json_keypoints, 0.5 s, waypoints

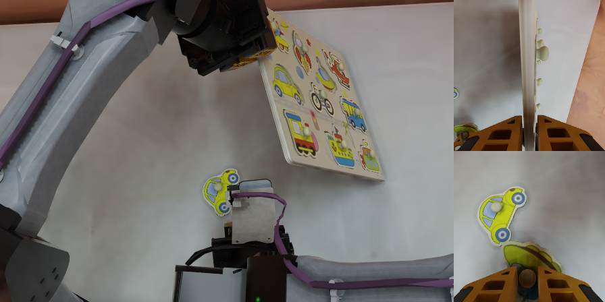R 128 -22 54, 62 2 -78, 3 -100 0, 11. L 305 -40 241, 11 -54 -84, 15 -82 55, 7. Camera -5 15 810, 31 -2 -95, -6 -100 0
{"right": {"points": [52.9, -24.3, 147.5, 127.2, -6.6, 53.7, 128.2, -37.7, 53.8]}, "left": {"points": [292.4, 24.8, 341.4, 307.1, -50.9, 248.5, 303.1, -28.6, 233.6]}}

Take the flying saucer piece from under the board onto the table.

{"right": {"points": [21.0, -31.1, 120.5, 97.8, -14.8, 28.8, 98.9, -41.3, 28.9]}, "left": {"points": [292.3, 24.9, 341.5, 306.8, -48.4, 247.0, 303.6, -30.7, 235.2]}}
